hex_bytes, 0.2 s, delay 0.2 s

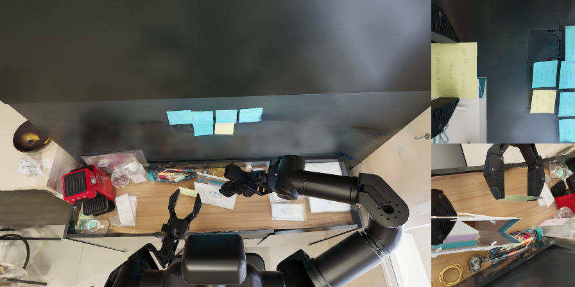R 14 1030 308, -57 82 8, 24 7 97, 2. L -130 1042 305, 23 8 97, 97 1 -23, 75. Camera 1255, -2 89 46, 100 2 0

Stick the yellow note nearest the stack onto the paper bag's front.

800800800800800800FFF7CA8D2818800800800687
